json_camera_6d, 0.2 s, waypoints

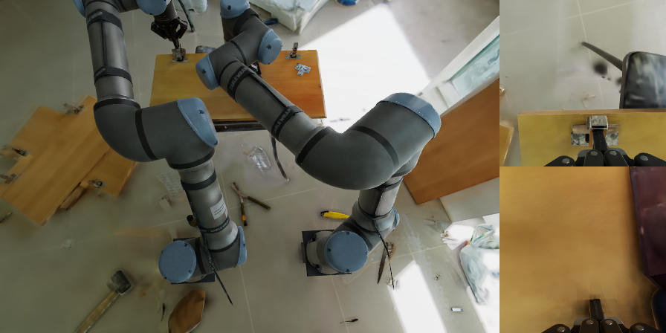R -34 -309 917, 2 33 94, 100 -3 -1, 0. L -276 -460 922, 2 33 94, 100 -3 -1, 0. Camera 1250, -2 -33 -94
{"right": {"position": [-0.034, -0.309, 0.917], "rotation": [-0.022, -0.943, 0.331, 1.000, -0.026, -0.008], "gripper": 0.000}, "left": {"position": [-0.276, -0.460, 0.922], "rotation": [-0.023, -0.943, 0.331, 1.000, -0.028, -0.008], "gripper": 0.000}}

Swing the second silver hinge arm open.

{"right": {"position": [-0.035, -0.309, 0.917], "rotation": [-0.018, -0.948, 0.318, 1.000, -0.024, -0.014], "gripper": 0.000}, "left": {"position": [-0.276, -0.471, 0.945], "rotation": [-0.021, -0.943, 0.333, 1.000, -0.026, -0.010], "gripper": 0.000}}
